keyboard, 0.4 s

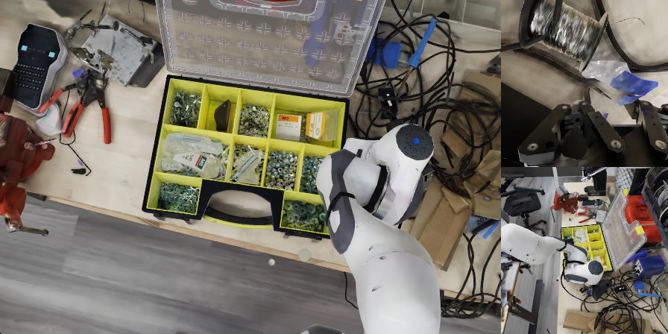R 253 1236 218, -9 99 -5, 47 0 -88, 48. Camera 1247, 0 98 21, 100 0 0

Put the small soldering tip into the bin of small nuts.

> r3 s2 x44
